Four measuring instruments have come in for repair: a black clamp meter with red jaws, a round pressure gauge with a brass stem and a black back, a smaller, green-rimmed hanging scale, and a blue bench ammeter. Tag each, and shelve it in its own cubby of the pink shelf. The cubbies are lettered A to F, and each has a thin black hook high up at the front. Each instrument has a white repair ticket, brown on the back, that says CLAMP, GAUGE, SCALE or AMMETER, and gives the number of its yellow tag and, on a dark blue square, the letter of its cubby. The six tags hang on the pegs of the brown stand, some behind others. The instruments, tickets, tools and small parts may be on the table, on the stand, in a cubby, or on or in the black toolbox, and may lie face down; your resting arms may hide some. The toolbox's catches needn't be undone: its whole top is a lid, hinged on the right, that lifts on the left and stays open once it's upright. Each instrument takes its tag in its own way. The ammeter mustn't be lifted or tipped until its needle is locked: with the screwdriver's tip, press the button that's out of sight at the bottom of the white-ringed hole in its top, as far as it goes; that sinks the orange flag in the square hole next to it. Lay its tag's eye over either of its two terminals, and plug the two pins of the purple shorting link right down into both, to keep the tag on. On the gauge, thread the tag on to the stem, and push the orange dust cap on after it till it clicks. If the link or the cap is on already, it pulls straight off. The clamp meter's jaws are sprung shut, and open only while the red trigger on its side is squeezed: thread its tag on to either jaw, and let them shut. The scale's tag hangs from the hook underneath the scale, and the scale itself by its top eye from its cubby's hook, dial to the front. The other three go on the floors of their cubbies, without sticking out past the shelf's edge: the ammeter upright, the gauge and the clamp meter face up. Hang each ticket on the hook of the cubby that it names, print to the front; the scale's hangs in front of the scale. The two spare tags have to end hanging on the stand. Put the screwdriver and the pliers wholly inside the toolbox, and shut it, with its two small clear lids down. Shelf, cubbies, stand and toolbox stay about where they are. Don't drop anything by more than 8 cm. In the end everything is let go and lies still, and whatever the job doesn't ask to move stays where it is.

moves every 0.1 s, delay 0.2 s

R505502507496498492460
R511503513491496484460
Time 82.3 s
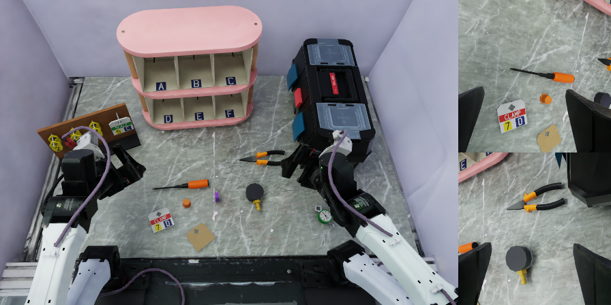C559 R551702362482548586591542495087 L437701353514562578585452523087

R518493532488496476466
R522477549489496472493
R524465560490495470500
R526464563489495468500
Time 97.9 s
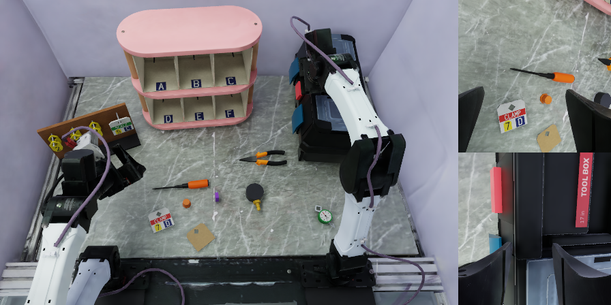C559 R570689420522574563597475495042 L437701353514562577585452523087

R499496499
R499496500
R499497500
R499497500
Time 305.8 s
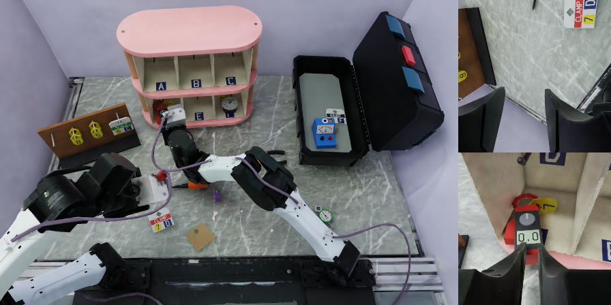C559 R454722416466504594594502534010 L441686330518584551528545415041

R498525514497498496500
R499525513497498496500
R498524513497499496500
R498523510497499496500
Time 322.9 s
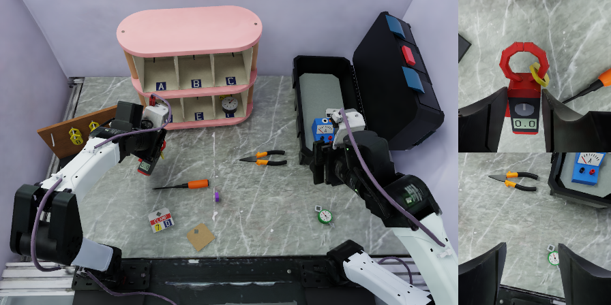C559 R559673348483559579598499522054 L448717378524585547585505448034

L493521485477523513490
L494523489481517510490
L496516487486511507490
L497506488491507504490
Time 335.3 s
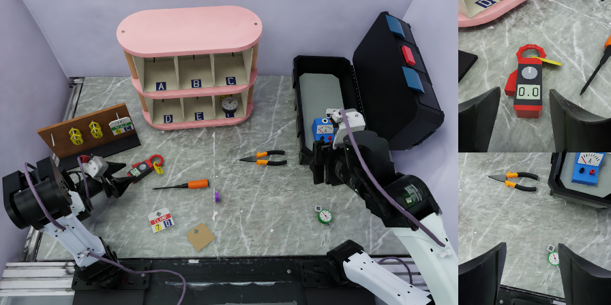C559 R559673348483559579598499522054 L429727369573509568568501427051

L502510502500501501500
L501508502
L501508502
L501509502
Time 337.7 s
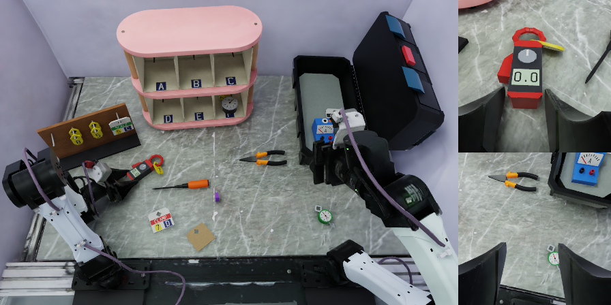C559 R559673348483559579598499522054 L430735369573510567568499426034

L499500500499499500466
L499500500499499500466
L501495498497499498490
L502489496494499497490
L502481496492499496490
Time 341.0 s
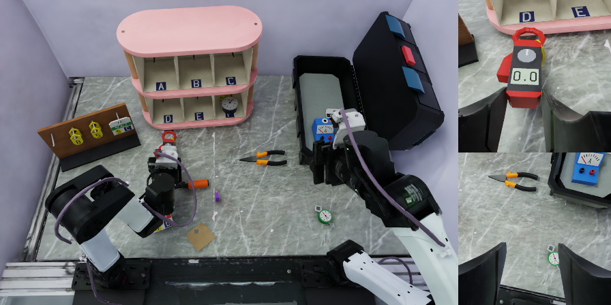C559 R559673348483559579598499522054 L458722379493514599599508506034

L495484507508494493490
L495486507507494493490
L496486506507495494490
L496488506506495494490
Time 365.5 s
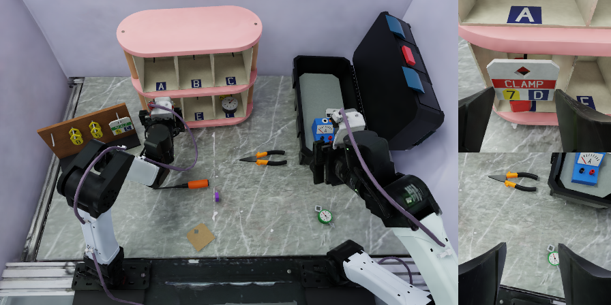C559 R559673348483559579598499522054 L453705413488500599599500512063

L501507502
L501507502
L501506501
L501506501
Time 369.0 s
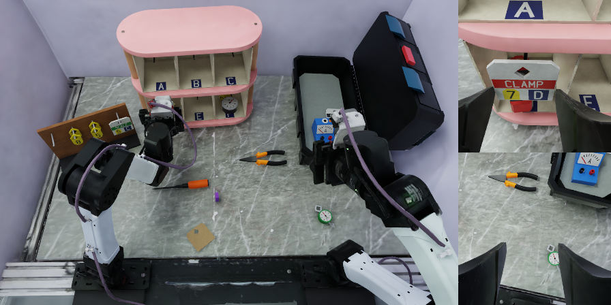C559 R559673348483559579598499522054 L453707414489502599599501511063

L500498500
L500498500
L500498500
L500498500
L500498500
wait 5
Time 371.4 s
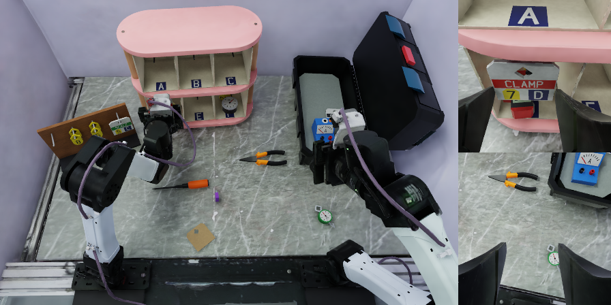C559 R559673348483559579598499522054 L452707416488501599599500512063

L503505503
L502503501
hold
hold
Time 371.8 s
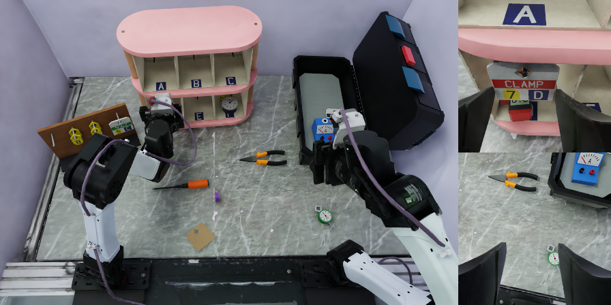C559 R559673348483559579598499522054 L453709418488501599599501512063

hold
hold
L500500500499500500514
L500500500499500500513
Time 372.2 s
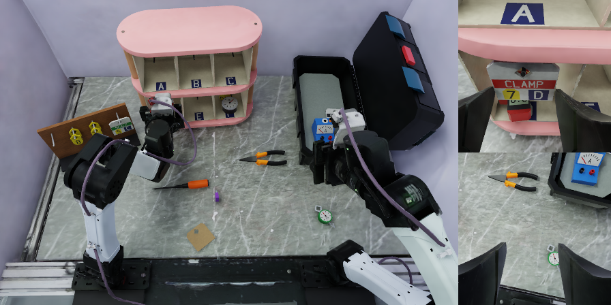C559 R559673348483559579598499522054 L453709418489501599599500511063

L500500500499500501512
hold
L499502499
L499502499
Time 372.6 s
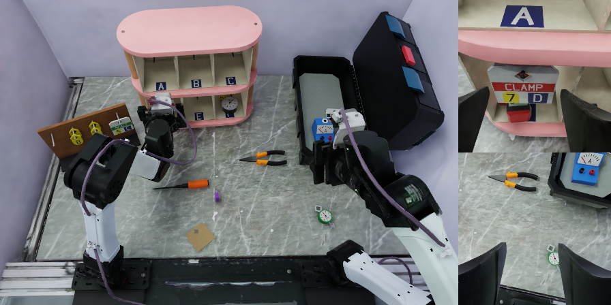C559 R559673348483559579598499522054 L453708418489501599599500511075

L500502499
L499507486497499502500
L499511473495498503500
L506513456492502504500
L514510446491506504500
L521506439484511506500
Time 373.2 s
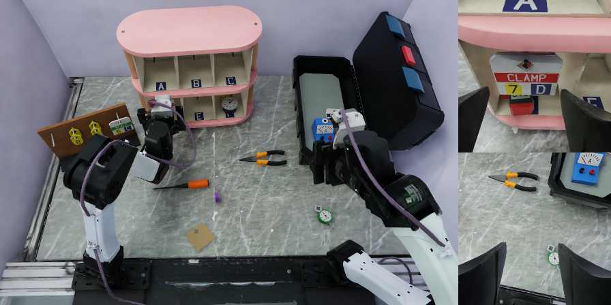C559 R559673348483559579598499522054 L452713413489506599599503511075

L521509437476513509500
L519518434468515513500
L518530430461516516500
L518546425455518519500
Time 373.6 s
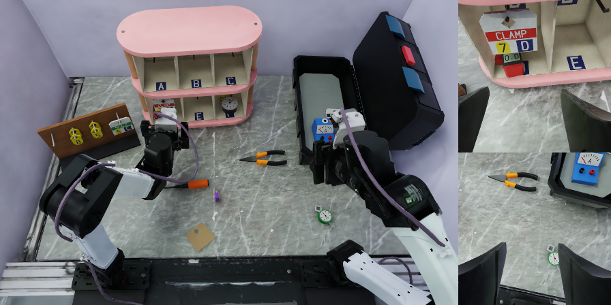C559 R559673348483559579598499522054 L460707395503521598600509496075

L518552423452519521500
L517547421453520520500
L515541419454520520500
L511536417455519520500
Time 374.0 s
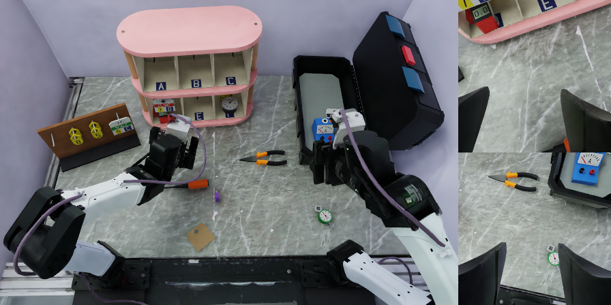C559 R559673348483559579598499522054 L468714378514553584595517473075

L509531418456519520500
L507529418456518521500
L506531418456517522500
L504529417456517522500
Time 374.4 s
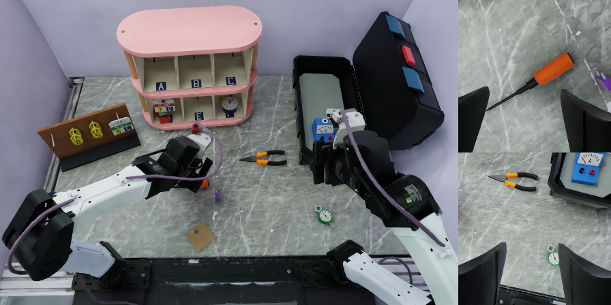C559 R559673348483559579598499522054 L475719359519581555584516448075

L504524418457517522500
L508520427463513519500
L512518435470510517500
L509516443479508514500
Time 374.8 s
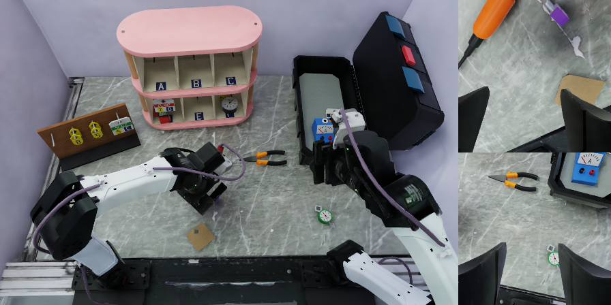C559 R559673348483559579598499522054 L481725340509598519570507429075

L504513449485508511500
L497508465491505508500
L494504479494502506500
L491504488496499505500
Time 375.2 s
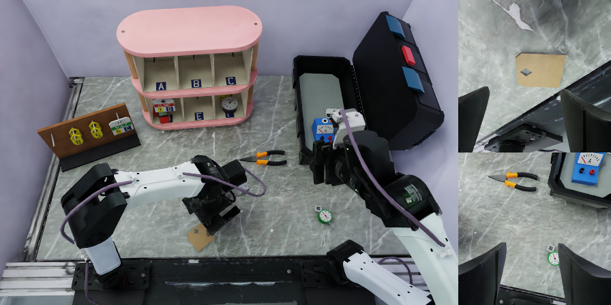C559 R559673348483559579598499522054 L487729326502600503562501422075

L490504492496499506500
L490504492497499506500
L490504492497500506500
L491503493497500505500
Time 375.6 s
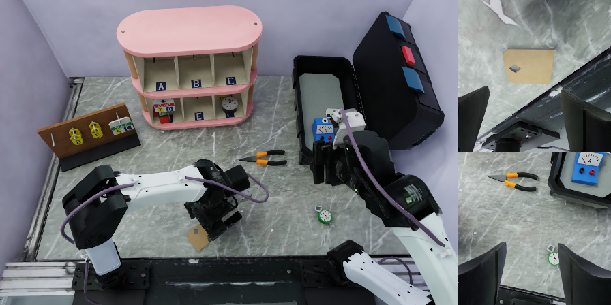C559 R559673348483559579598499522054 L487729324502600502562500421075

L493502495498500503500
L495502497
L498501498
L498501498
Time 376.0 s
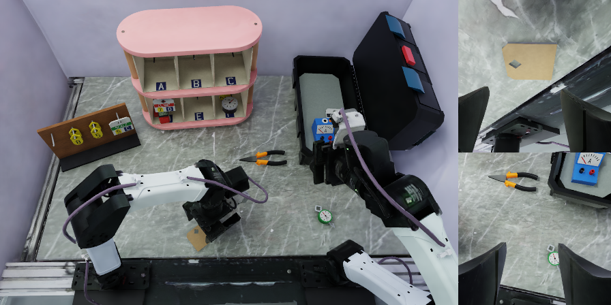C559 R559673348483559579598499522054 L485730323499600500562501422075

L498502499
L498502499
hold
hold
hold
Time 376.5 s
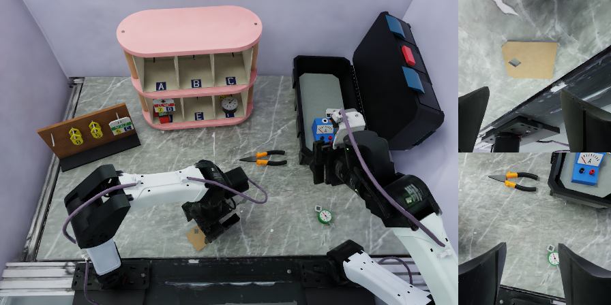C559 R559673348483559579598499522054 L484730323498600499562501422075

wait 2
L504504502501500499500
L508508503502499498500
L509512503502499498500
L509515503
L508517502
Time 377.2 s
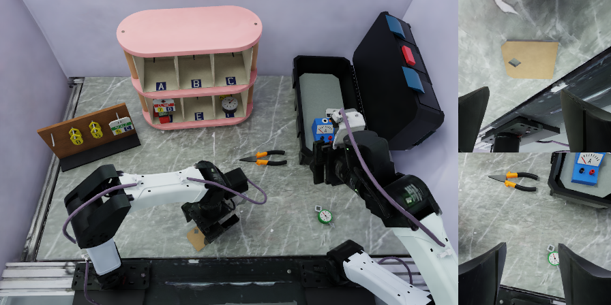C559 R559673348483559579598499522054 L485732323498600499563500422075

L507517502
L507516503
L507514503
L507512503
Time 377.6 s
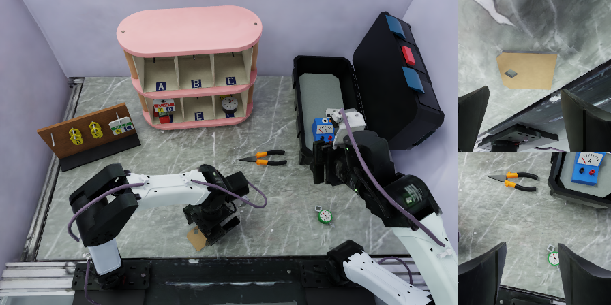C559 R559673348483559579598499522054 L485736322498600499563501423075

L505511502
L503511501501500499500
L500511501500500500500
L501509501
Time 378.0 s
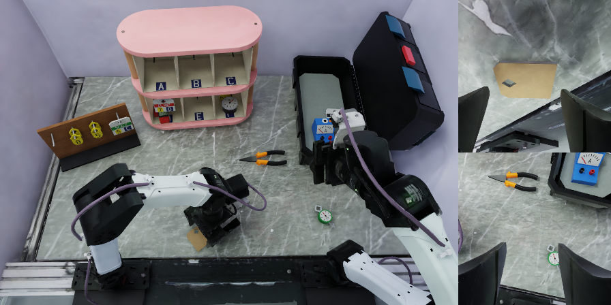C559 R559673348483559579598499522054 L485738322498600499563500423075

L502507502
L503504502
L503503502
L503503502
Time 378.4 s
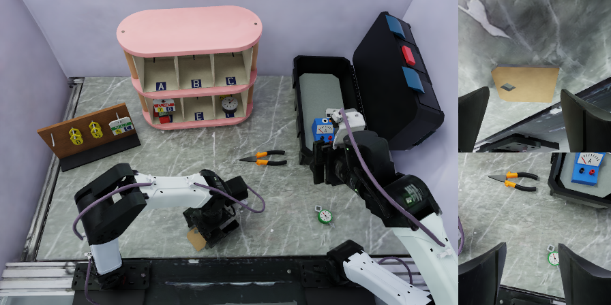C559 R559673348483559579598499522054 L485740322498600499563501423075

L503503502
L503503501
L502502501
hold
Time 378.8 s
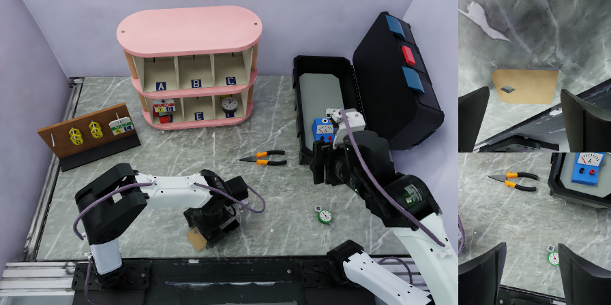C559 R559673348483559579598499522054 L485741322498600499563501423075

hold
hold
L501500500500500500460
L501500500500500500460
L500500501500500500460
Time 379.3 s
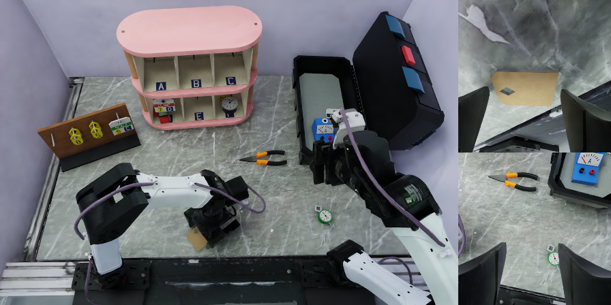C559 R559673348483559579598499522054 L486741322498600499563500423065

L500500501501500500460
L500500501501500500460
L500500500500500500460
hold
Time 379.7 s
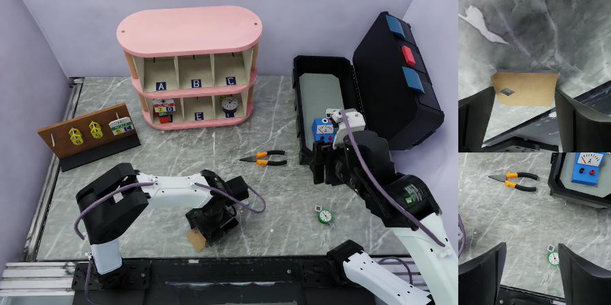C559 R559673348483559579598499522054 L486741322498600499563500423063

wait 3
R488497503505490502526 L499488506503503501490
R476494505509480504526 L497476512506506502490
R466498506511471506519 L505465518514512497490
R460501506513465508500 L513456522521518491490
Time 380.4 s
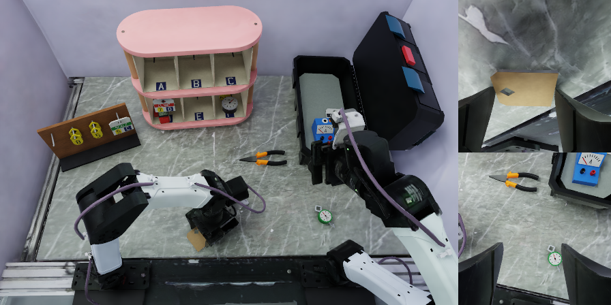C559 R557673348479557579596499527079 L486740323498600499563501422063

R455503505513461509500 L515454522527523487490
R451503503514458510500 L515455521529527486490
R448500502516455511500 L512462520530528486490
R447499500517454512500 L511468520530529487490
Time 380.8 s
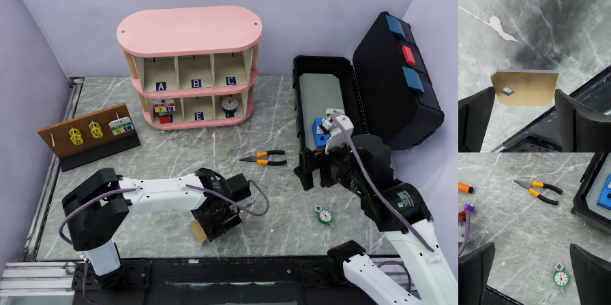C559 R549677350454550573585503552080 L490730327510598517548510413063

R448500499517454513500 L513469519530530486490
R448500498516454513500 L518466519531530484490
R450501497515454513500 L522464520531531482490
R452500495515455514500 L524462519532531481490
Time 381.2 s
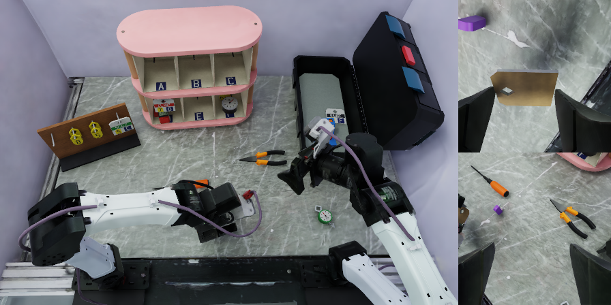C559 R536681351425538554559504580080 L490724329528590533525527407063

R454502497514459514500 L525461519533532481490
R457504497512463514500 L526458518533533480490
R460507495508469511500 L527455518535533479490
R463509491505474508500 L527452518535533478490
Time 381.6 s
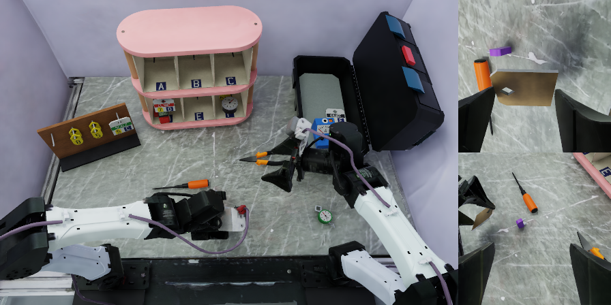C559 R522687354406526523525504597080 L493719332554573542500550414063

R475503488505482506500 L525450519536532478490
R486498489504488505500 L525447518537532478490
R494495491504493504500 L524446515538533477490
R496497491502494503500 L524445512538534477490
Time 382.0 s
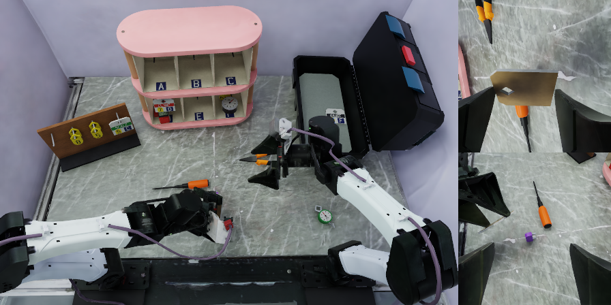C559 R515689354403522510511503599080 L496714337573555541488569429063

R497499490501495502500 L523444509539535477490
R497501490500495501500 L523441506540536477490
R497501491500495501500 L521443503540537477490
R498500493500497501500 L519446499540537478490
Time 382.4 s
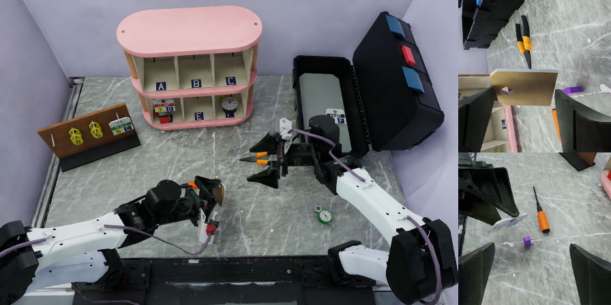C559 R514688353402520508508501600080 L499706344591530529484589458063

R499500496 L516454497534536480490
L514461495529534482490
L513456500524526484490
L514447508523518485490
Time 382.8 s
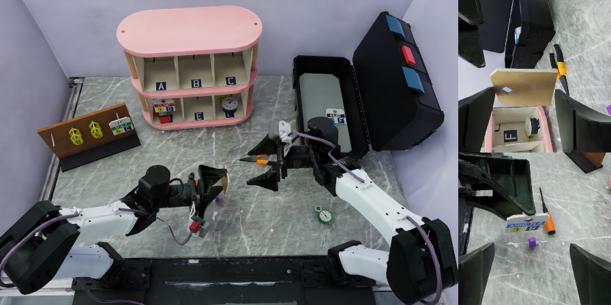C559 R514689351402519505506501600080 L502703347599514508487597479063

L511448505520512487490
L506460502515508491490
L502477498509505495490
L501484499506503496490
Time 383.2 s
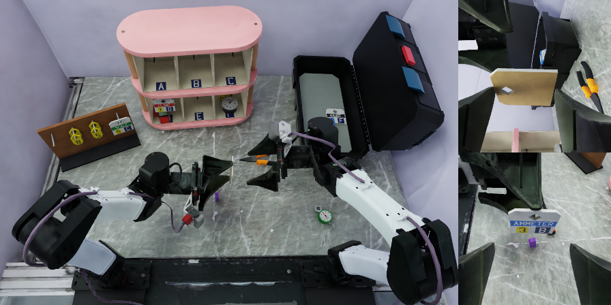C559 R514688351402519505506500600080 L505694349600505498495600493063

L501484501506502497490
L500484502506501497490
L500486502505501497490
L500490502504500498490
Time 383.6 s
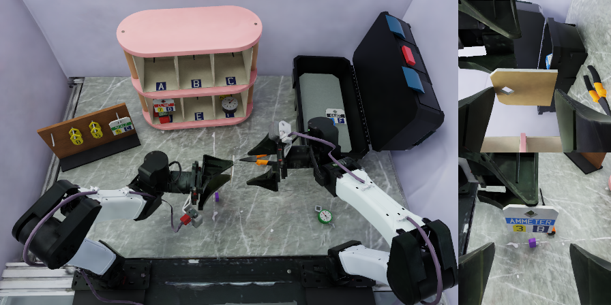C559 R514688351402519505505500600080 L506692349600503496497600495063

L500493500
L500495500
L500496500
L500497500
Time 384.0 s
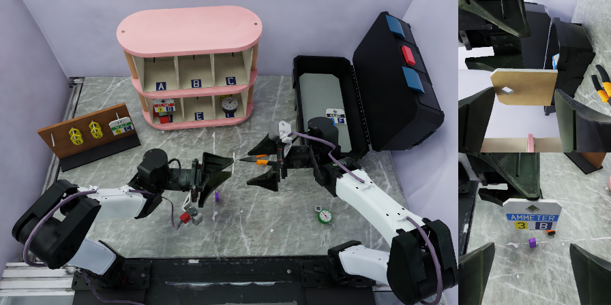C559 R514688351402519505506500600080 L506691349600502496498600498063

hold
hold
hold
hold
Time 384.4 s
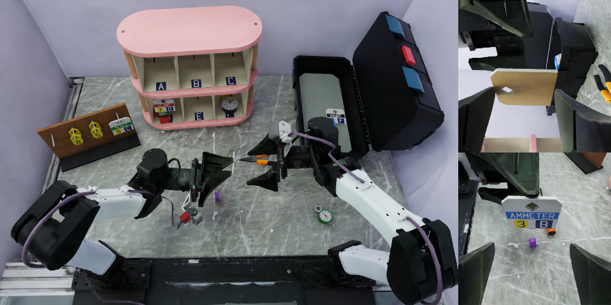C559 R514688351402519505506501600080 L506690349600502496498600499063

R495498504501501501500
R491496507502503503500
R487499507503503504500
R487504506502503503500
R487510505499503502500
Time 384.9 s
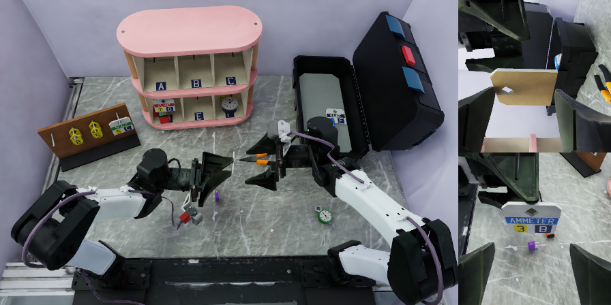C559 R512686352402516506506498600080 L506690349600502496498600499063

R488511505498502501500
R492509504
R492509504
R493508503
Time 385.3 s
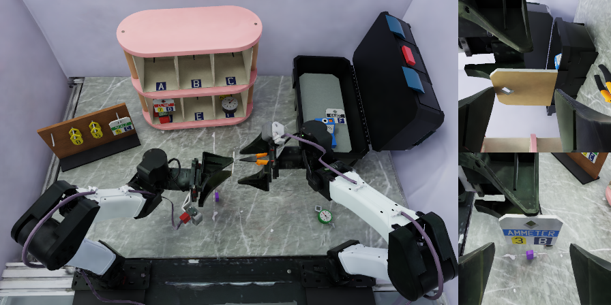C559 R508688352401514507507498600080 L506690349600502496498600499063

R492509503
R492511502498501498500
R493511501497501498500
R492511500497501498500
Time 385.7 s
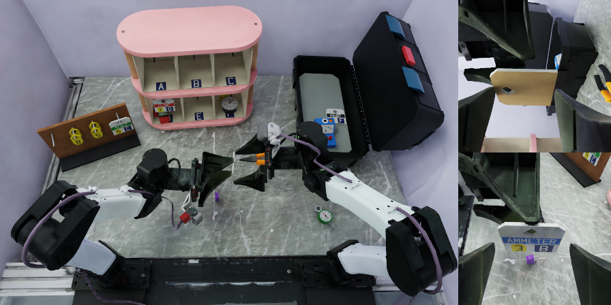C559 R505689352401514506506498600080 L506690349600502496498600499063

R494508501
R497507502
R499506503
R500506504
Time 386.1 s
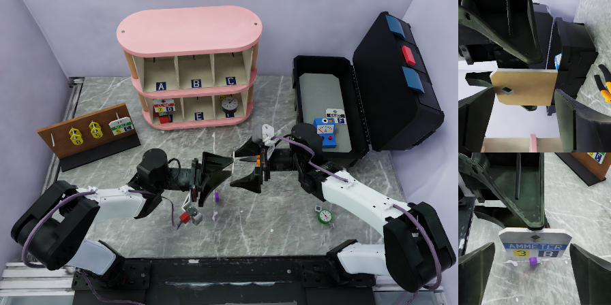C559 R503690351401515505505500600080 L506690349600502496498600499063

R500506503
R500506503
R500505502
R500504501
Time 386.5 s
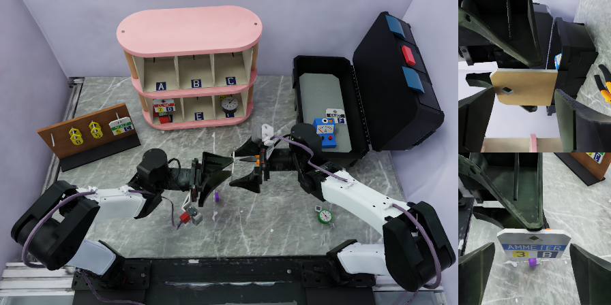C559 R503691351401515506506500600080 L506690349600502496498600499063

R501502501
R501502500
hold
hold
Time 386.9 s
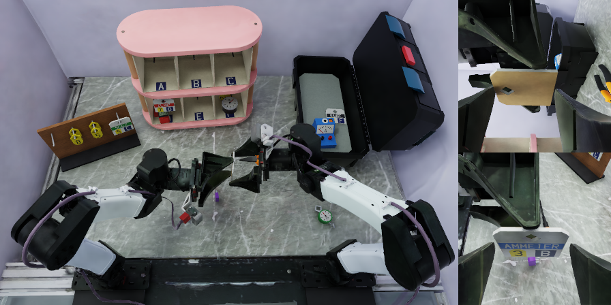C559 R503691352401516507507500600080 L506690349600502496498600499063

hold
hold
hold
R500500501500500500460
R500500501500500500460
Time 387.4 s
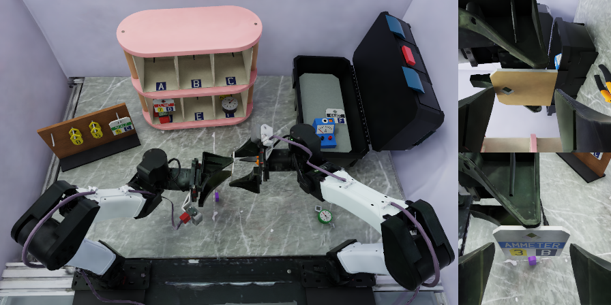C559 R503691352401516507507501600080 L506690349600502496498600499063

R500500501500500500460
R500500500500499500460
R500500500500499500460
R500500499500499500460
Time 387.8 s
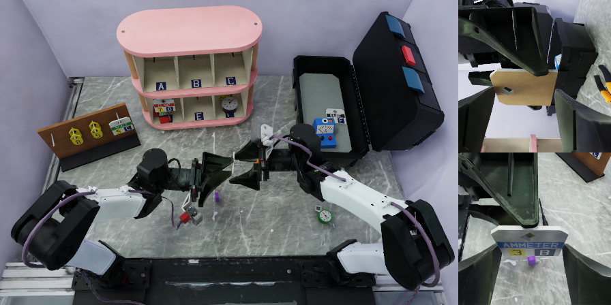C559 R503691352402516507507501600064 L506690349600502496498600498063

hold
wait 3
L499500500500500500514
L500500500500500500511
L500500500500500500510
